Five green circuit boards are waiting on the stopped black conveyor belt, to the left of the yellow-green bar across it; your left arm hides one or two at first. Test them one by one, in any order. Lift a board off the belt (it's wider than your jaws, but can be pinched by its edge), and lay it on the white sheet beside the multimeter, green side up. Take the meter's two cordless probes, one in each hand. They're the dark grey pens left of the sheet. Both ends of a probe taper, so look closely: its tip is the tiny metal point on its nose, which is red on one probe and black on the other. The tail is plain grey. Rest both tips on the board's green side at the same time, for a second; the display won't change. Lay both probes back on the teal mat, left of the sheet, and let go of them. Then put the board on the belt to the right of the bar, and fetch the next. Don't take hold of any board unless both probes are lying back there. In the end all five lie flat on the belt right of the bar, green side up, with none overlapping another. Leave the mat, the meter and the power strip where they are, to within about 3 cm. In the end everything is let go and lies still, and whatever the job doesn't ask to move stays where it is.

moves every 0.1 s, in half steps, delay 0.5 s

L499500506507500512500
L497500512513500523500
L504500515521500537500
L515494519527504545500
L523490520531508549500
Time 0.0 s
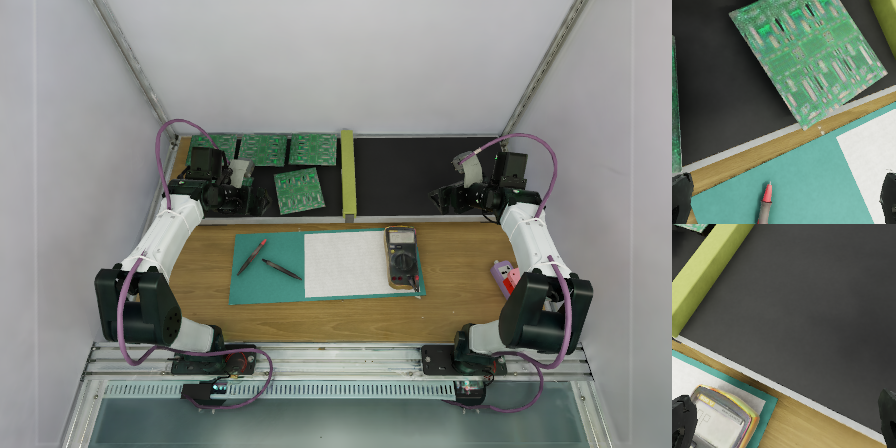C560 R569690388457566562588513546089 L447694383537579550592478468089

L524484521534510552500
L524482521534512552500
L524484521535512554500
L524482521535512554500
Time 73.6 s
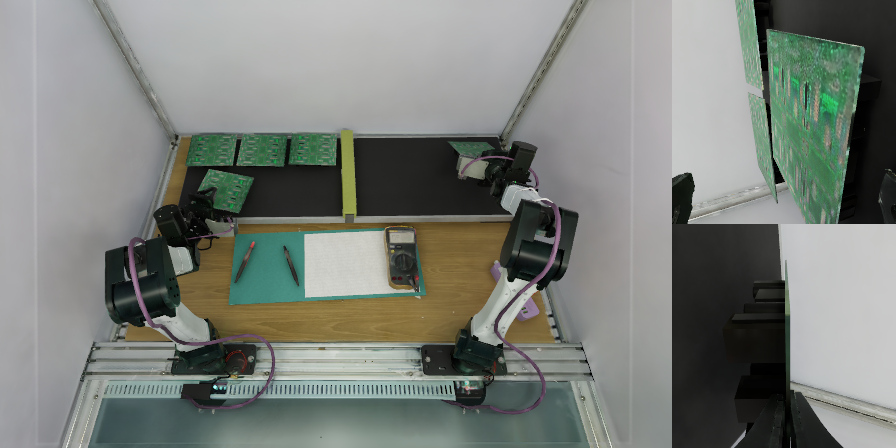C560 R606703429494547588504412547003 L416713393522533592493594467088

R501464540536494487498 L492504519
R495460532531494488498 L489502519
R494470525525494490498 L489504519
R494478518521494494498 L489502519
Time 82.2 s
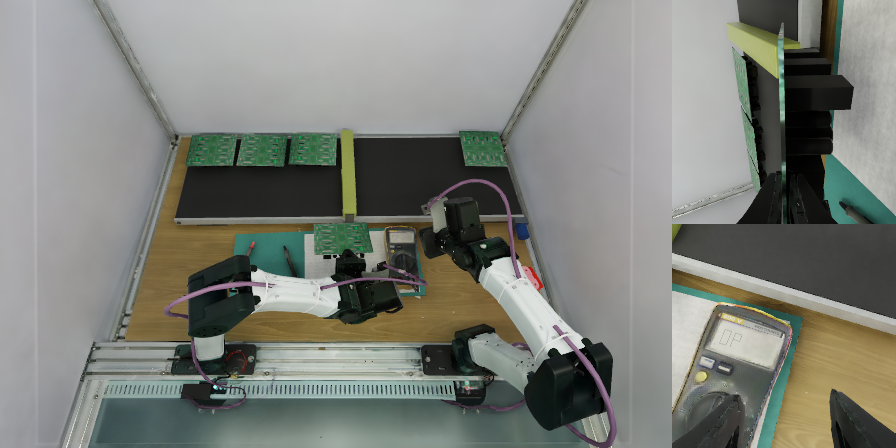C560 R558701363484577562595495531041 L508707351494539592501592461002

R503504488494502499500 L481510508516494510499
R506504488 L476508509514494514499
R506504488 L473508508514494517499
R506504488 L473504508514494517499
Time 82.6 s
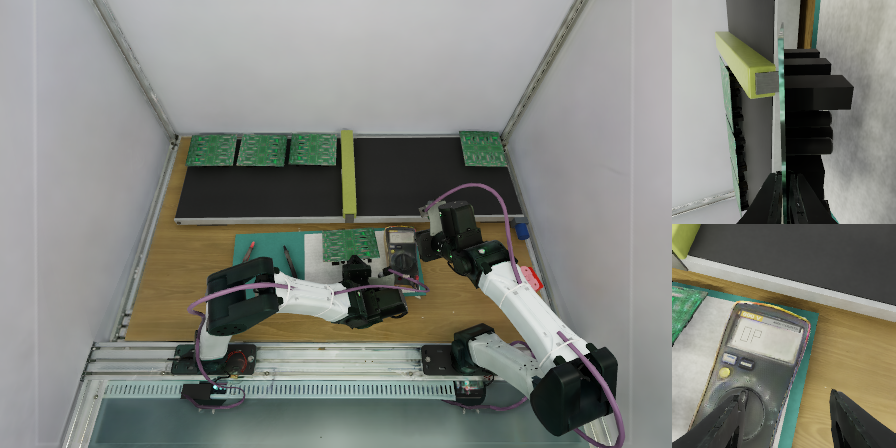C560 R555701360482577562596499529041 L512715351496539592508592461002

R504502489 L473506508514494517499
R504500492 L472512507512494519499
R502498496 L471514505512496519499
R502496499 L470512503510496520499
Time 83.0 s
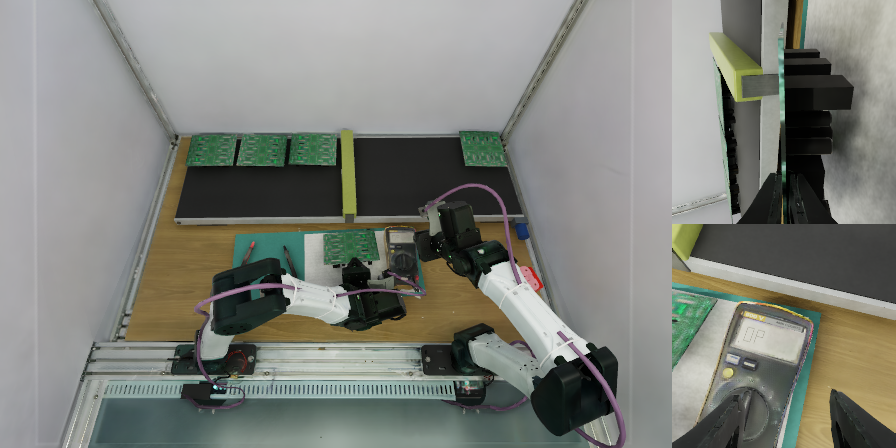C560 R555701360482577561596500529041 L512718351497539592509592462002

R501496502 L470512503508496519499
R500496503 L471510505506496521499
R500494503 L471510505506496521499
R500496503 L471510505506496521499
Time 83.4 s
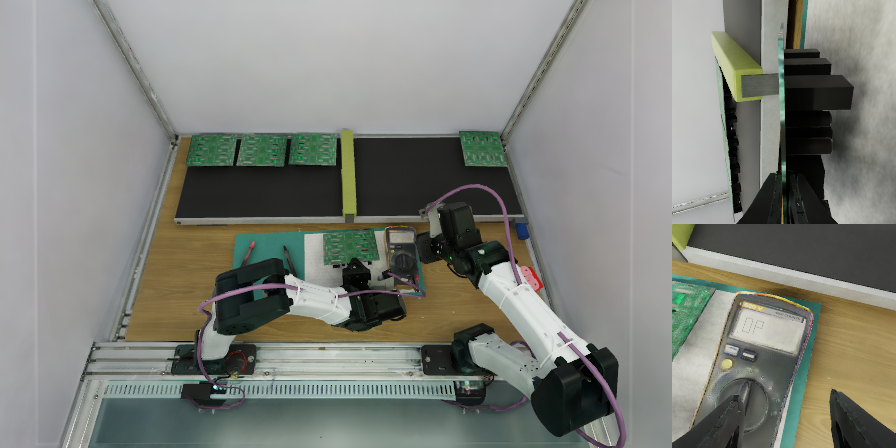C560 R555702359482578559596500528041 L512719352496537593509593464002

R500494503 L472510504506496521499
R500496503 L472510504505496519499
R500496503 L475506504504496515499
R500496503 L480502503501498512499
R500496503 L487498503501498507499
